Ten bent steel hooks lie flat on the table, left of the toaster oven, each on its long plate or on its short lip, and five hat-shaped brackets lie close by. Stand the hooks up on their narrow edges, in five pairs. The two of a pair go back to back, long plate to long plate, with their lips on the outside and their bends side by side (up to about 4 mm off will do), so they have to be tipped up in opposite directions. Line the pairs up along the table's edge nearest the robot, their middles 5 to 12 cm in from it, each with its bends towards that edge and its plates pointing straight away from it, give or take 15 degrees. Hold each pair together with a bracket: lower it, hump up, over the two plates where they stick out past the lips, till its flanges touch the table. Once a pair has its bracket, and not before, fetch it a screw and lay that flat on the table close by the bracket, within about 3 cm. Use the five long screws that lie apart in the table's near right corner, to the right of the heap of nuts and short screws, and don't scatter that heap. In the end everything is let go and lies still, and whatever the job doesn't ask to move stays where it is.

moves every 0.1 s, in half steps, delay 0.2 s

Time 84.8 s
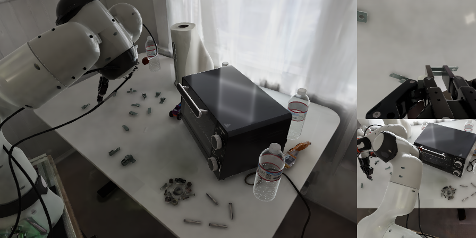C538 R395647481460586467531479407020e447546394

R534492449491554479490
R532492450492554480490
R534492451491556481490
R534492451491556481490e503430439
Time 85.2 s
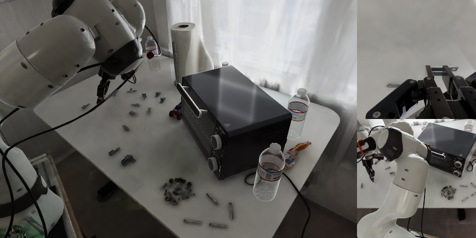C538 R398647474458587475500472404020e451539385

R535492453490556484490e499432441
R534490454490556484490
R532488456490556487490
R532488456490554487490
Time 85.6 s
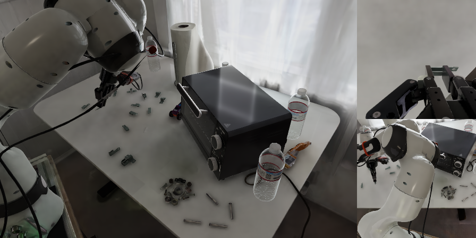C538 R400647468456588481474467409020e453533377

R532488456490554487490
R532488456489554488490
R534488457489556488490
R534490457488556490490
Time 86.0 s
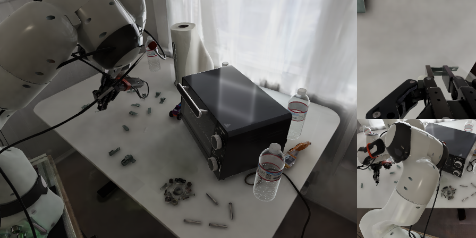C538 R403646462453587488450462422020e454528369

R535490458488556490490
R535490458486556491490
R535490458486554491490e474446453
R535490458487554493490e474448453
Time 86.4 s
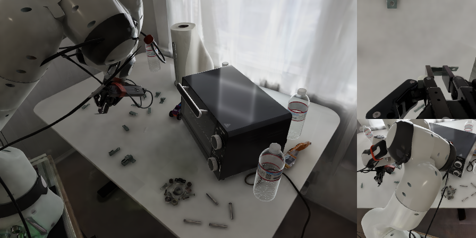C538 R406646456450587495430457443020e454522362

R534490460486554494490
R534490460486556497490
R534490460484554498490
R535490461484554498490
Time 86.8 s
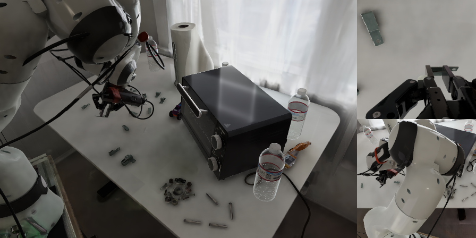C538 R409646449449586503417451472020e453518354

R535492461484554498490
R535492461484554498490
R536494460483552500490
R536494460482552501490
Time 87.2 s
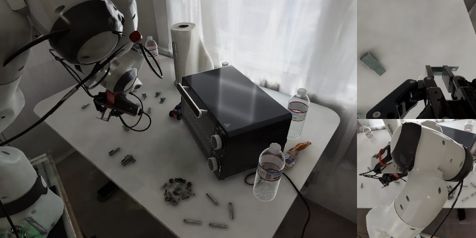C538 R411646443447584509415447496020e452515348

R536494460483552502490
R536496463482552504490
R535496461482552504490
R535496461480552505490
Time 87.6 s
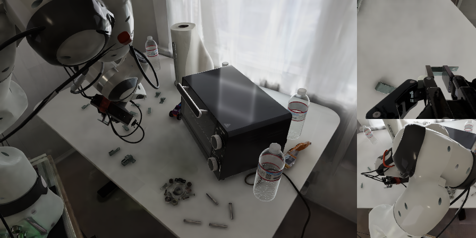C538 R414646437445582516422443524020e450513341

R536496460480550508490e478480460
R536498460480550508490e478482460
R538498461480550511490
R536498463480550511490
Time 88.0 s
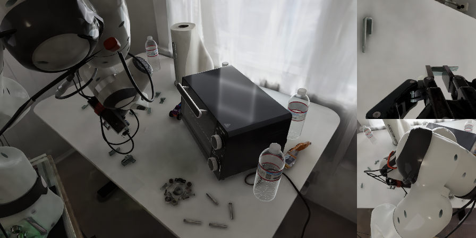C538 R417646431444580523436441549020e448511335

R535498464480550514490
R535500464480548514490
R535500464478548515490
R536502463478546515490
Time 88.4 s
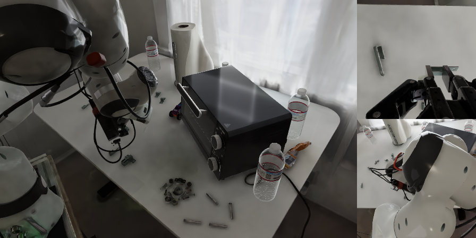C538 R420647424442576529457442569020e447511327

R535502461477546516490
R535504458476546518490
R535506456475544521490
R537506451475544521490
